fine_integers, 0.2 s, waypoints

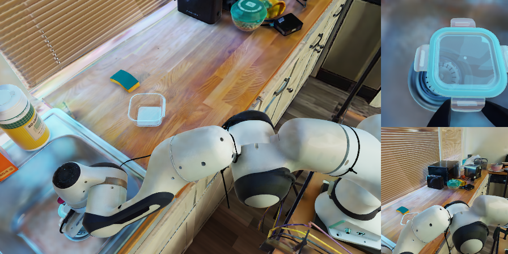R 702 358 37, 7 1 -100, 0 -100 -1, 47. Camera 282 473 984, 26 -50 -82, -89 -46 0
70214,35849,3703,-31300,-69,-1036,4714

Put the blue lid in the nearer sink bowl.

70193,35816,3692,-31416,-111,-1041,830
